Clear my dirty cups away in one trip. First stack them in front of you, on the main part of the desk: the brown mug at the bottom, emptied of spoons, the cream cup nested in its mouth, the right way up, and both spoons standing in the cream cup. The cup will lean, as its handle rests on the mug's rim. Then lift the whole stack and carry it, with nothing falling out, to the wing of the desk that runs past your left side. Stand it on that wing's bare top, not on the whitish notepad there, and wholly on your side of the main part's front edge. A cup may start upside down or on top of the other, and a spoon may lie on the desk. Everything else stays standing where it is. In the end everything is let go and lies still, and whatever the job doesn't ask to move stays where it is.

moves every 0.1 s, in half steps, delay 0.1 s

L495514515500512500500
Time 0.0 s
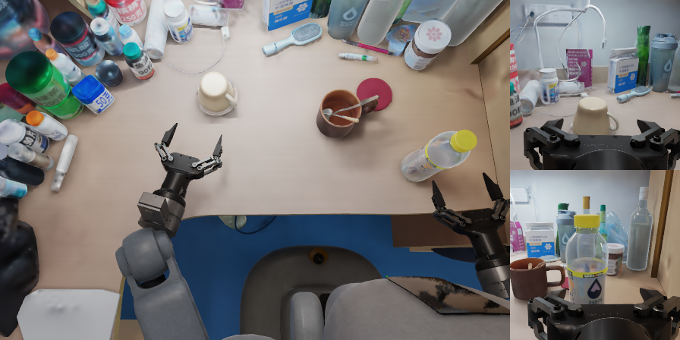C577 R601679293485524596599497516103e618631135 L465684319524527593597500475104e480668169

L490528533502526498500
L476550554502540498500e374504586
L471570566500550498500e357498626
L461576570500550498500
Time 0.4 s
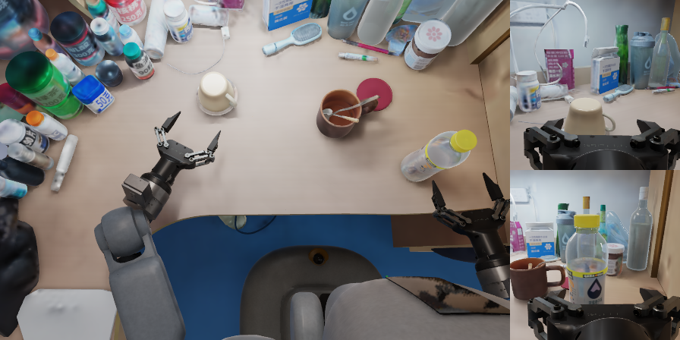C577 R601679293485524596599497516103e618631135 L464690329551524582585501447104e463669184

L461576570501548496500
L465562555498536498500
L470546541496522497500
L486526520498510498500e473480556
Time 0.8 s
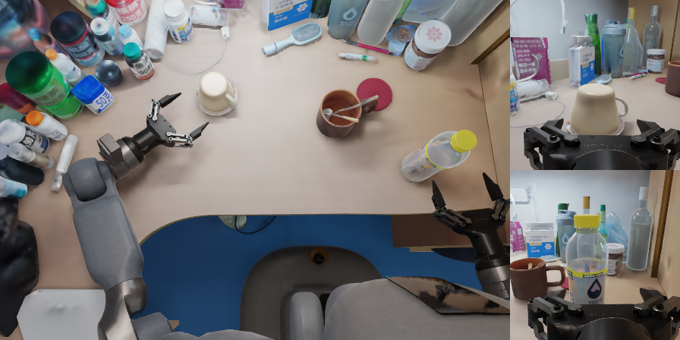C577 R601679293485524596599497516103e618631135 L459701340573522564566501425104e447666210

L490512508e483486515
L496508499
hold
hold
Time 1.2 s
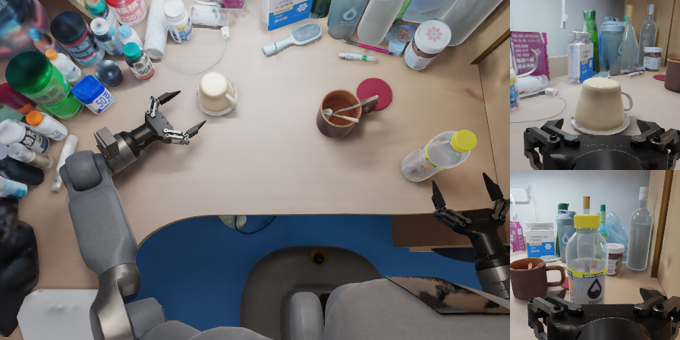C577 R601679293485524596599497516103e618631135 L458702341574522564565500424104e444664217

hold
L521506518500510500500
L542512536500520500500
L552514546500522500500
L553518542498524498500e498472599
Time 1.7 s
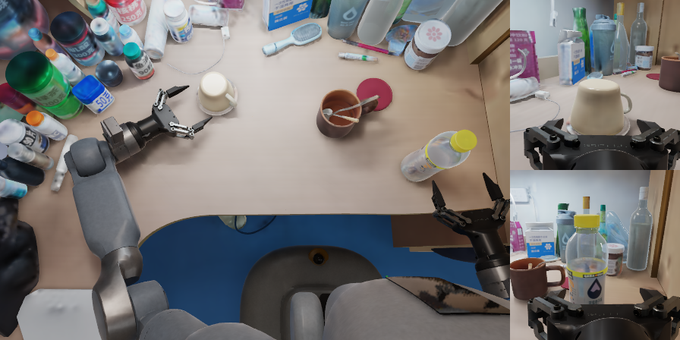C577 R601679293485524596599497516103e618631135 L465704346581523555556501417104e445662228

L548518535498522498500e499468593
L535520529498518502500
L519512516498510500460
L507504507498502500460
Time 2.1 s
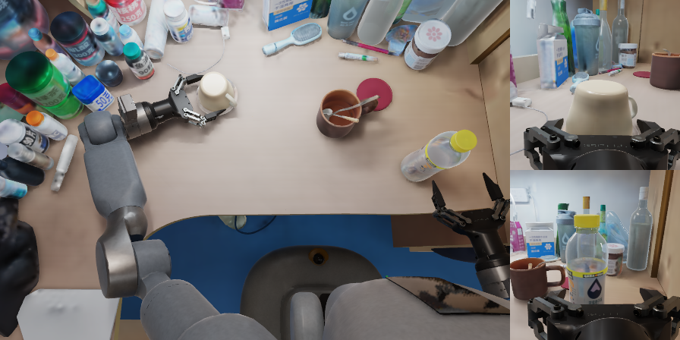C577 R601679293485524596599497516103e618631135 L474706352588522543544501410095e446658243

L496504499498498500460
L498504498500500500460
L501504496500500500460
L500504498498500500460
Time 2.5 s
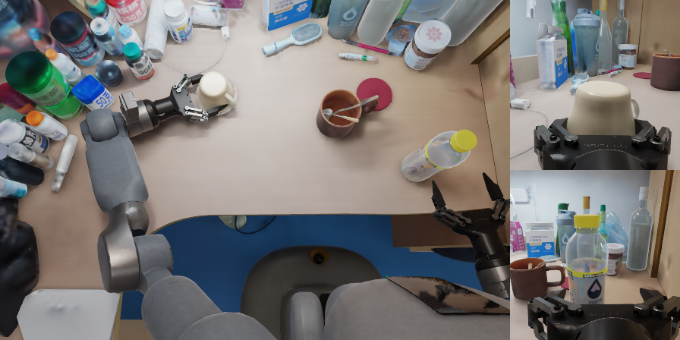C577 R601679293485524596599497516103e618631135 L474706352587522544545501410089e446658245

L500504498
hold
hold
hold
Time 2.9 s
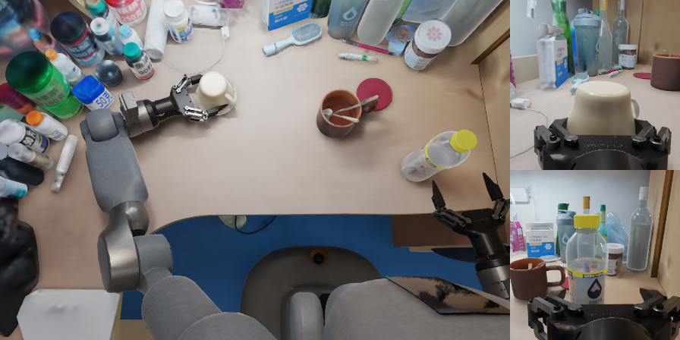C577 R601679293485524596599497516103e618631135 L473706352587522544545500410089e445658243

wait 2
L500472498
L500444498
L505412495521500510490
L510396492538498517490e447486411
L522412469560500529490e446486384
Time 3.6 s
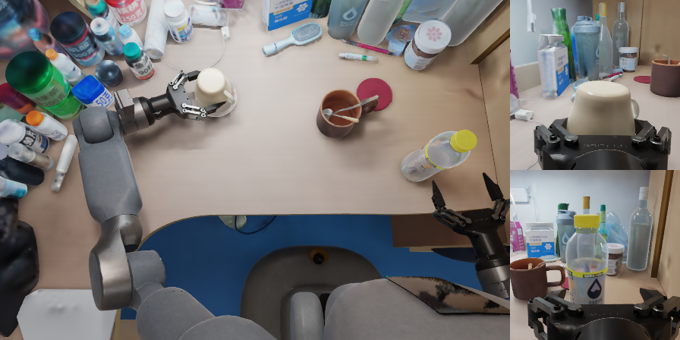C577 R601679293485524596599497516103e618631135 L473695351585523548547510412089e441658231

L531432453576502541490
L541442445579502543490
L536438448581500546490
L536440448578498549490
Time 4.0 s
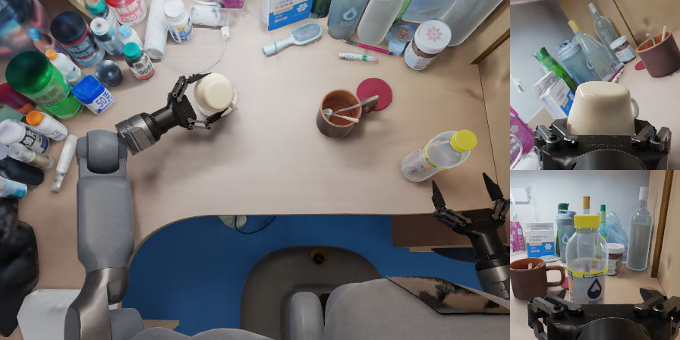C577 R601679293485524596599497516103e618631135 L476687342576521562533569436089e436656208

L536446448576496551490e477458394
L534448449573494554490e477450396
L538456440579496566490e518480393
L552460428583496570490e560508385
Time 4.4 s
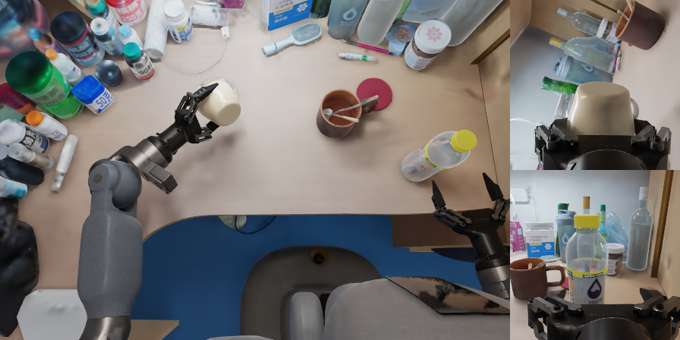C577 R601679293485524596599497516103e618631135 L479683334565518574504596473088e439655189

L548458430587492577490e566502384
L546460427588490585490e562490387
L549464424587490589490e561482391
L553472420582490593490e561478400
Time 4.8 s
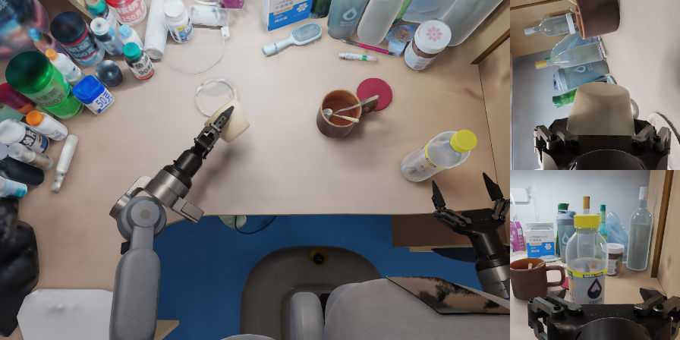C577 R601679293485524596599497516103e618631135 L483682325551510586457589514088e448655172

L553482424573488591490e561478412
L547496431562484585490e563482426
L537504444550480572490
L524512458541480563490
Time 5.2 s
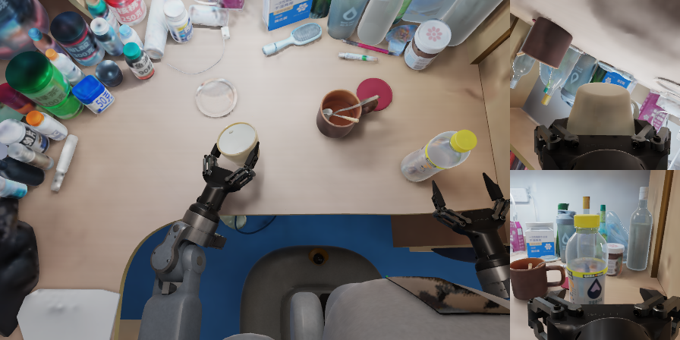C577 R601679293485524596599497516103e618631135 L491684311537499593412532535088e461652157

L521518463536482558490
L508534479522488533490
L501544492508494510490
L493524503503496505490
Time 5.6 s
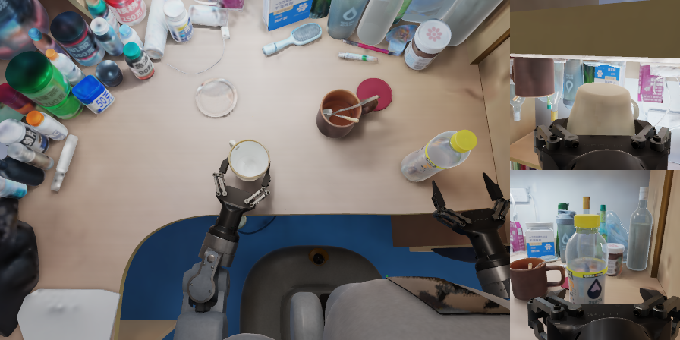C577 R601679293485524596599497516103e618631135 L494692305530493595405500531088e472654153

L495500505e493502505
L497486506e489500504
L499486504
L499486506
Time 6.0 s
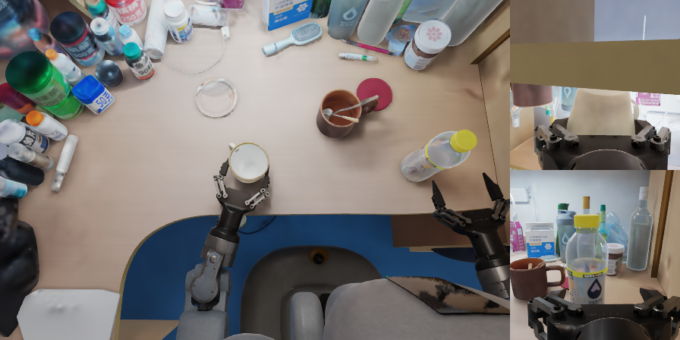C577 R601679293485524596599497516103e618631135 L494694305530493595405500530088e472655154

L497486506
L499488504
L499492504
L500494502
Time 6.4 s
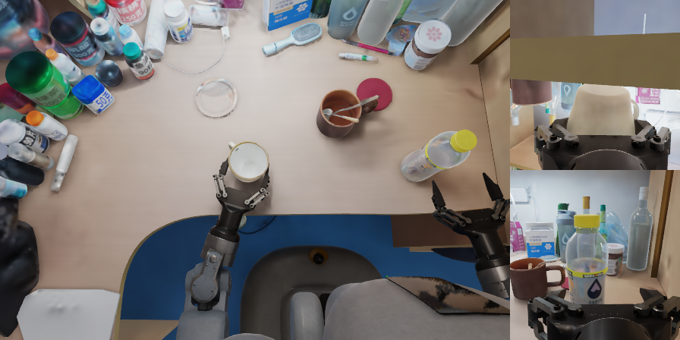C577 R601679293485524596599497516103e618631135 L493693306529492595404500530088e472655154

L500496502
hold
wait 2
L496514497499500492490
L495526495501500486490
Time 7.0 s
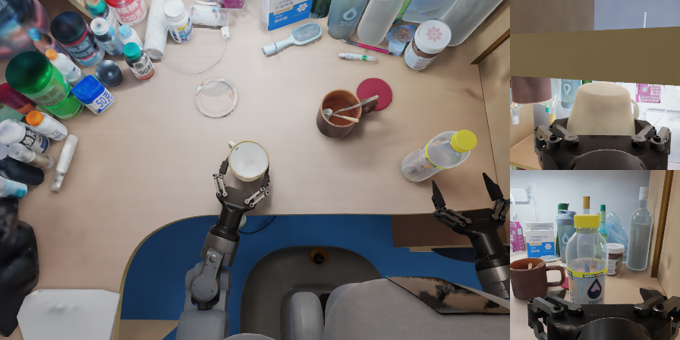C577 R601679293485524596599497516103e618631135 L493692306529490595404502529088e472655154

L497536493498500491490
L499530496
L500514498498500498515
L500506498500500498515
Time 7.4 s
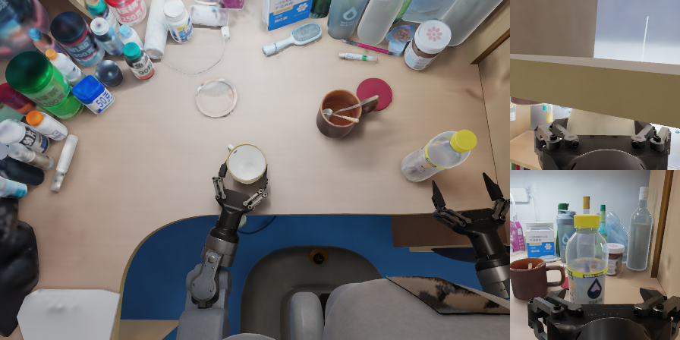C577 R601679293485524596599497516103e618631135 L492697305528490595405506529089e472657156

L502504498500500500513
L502510498498500500505
L500510498
L500510498
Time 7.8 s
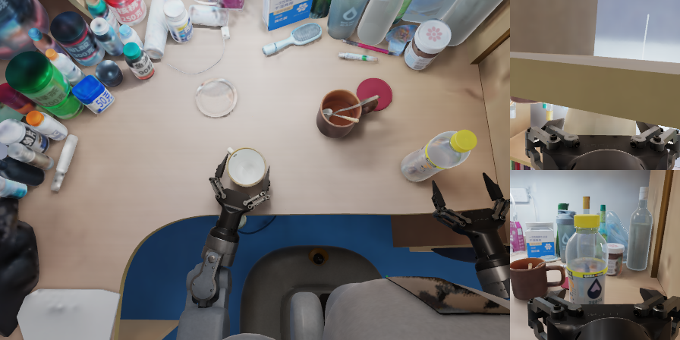C577 R601679293485524596599497516103e618631135 L492696305528489595405506529102e472657156

L502508498
L502504498
hold
hold
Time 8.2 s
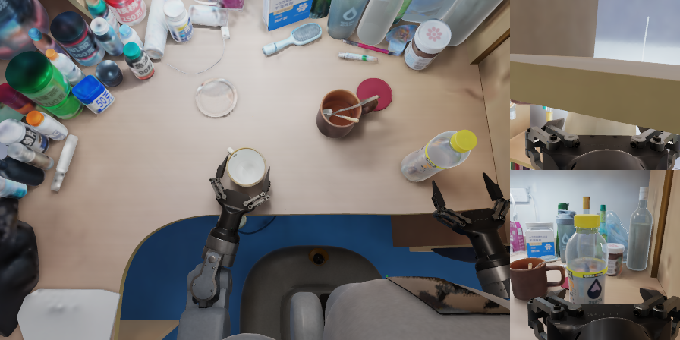C577 R601679293485524596599497516103e618631135 L492697305528489595405507529102e471655155

hold
L496478489
L492454478
L492420468500500502500
L496400465499502504500
L545420496489512524488
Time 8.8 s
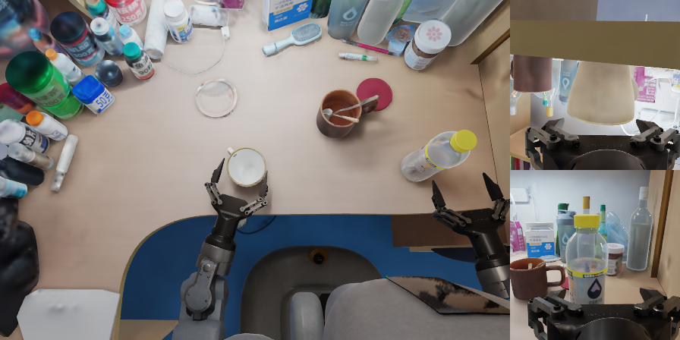C577 R601679293485524596599497516103e618631135 L491685299529492595405506529102e467649150

L591450533478518543488e465478500
L609454551477522545479
L612460553477524545486
L616468552477526549480e334506673
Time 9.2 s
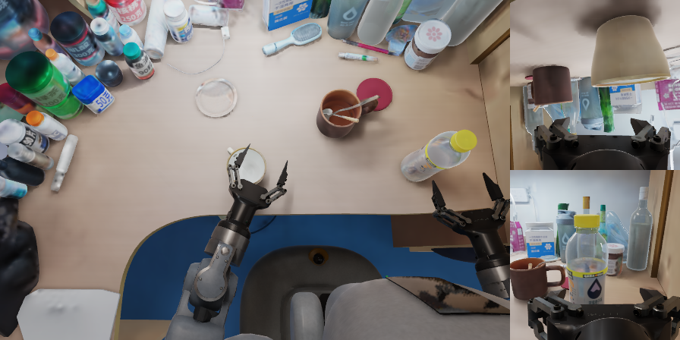C577 R601679293485524596599497516103e618631135 L509682308538524589411483543081e452645160

L619468549475526548486
L616464552477524547480
L612466555477524549487e396440894
L574466540489516528492e393390822
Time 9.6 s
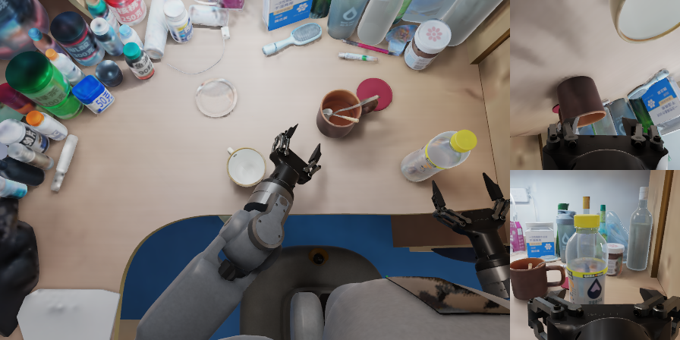C577 R601679293485524596599497516103e618631135 L533677316543549576426470561059e434650199

L551500542478518553486e431272902
L558508558471520568487e525204934
L564512573466522583481e613132932
L559514590465524601487e694064900
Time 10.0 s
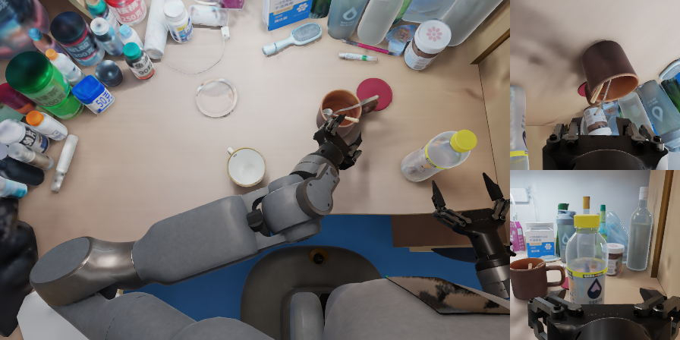C577 R601679293485524596599497516103e618631135 L554675317549560563438474574043e432633248

L524512602472520607487e720052826
L486504619484514607493e734056739
L441492623498502589500e687132643
L421474618508490565500e627238560
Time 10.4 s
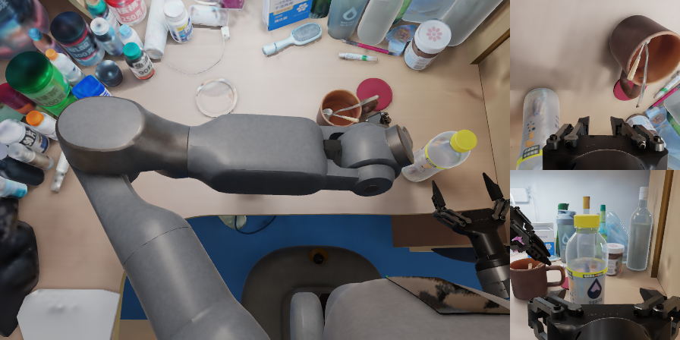C577 R601679293485524596599497516103e618631135 L567681320532585543463470588031e451600284

L443464587513490531500e559370509
L482486531505496507500
L496504501
hold
